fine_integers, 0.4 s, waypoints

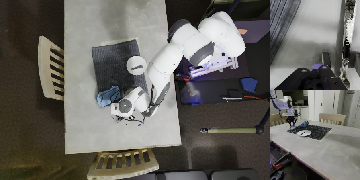R 558 337 12, 0 0 -100, -59 80 0, 36. Camera 522 458 1354, -2 -20 -98, -100 7 1
55836,33690,1194,-9818,29834,-20,3622

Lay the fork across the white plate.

55636,33705,1394,-9800,29834,5,0
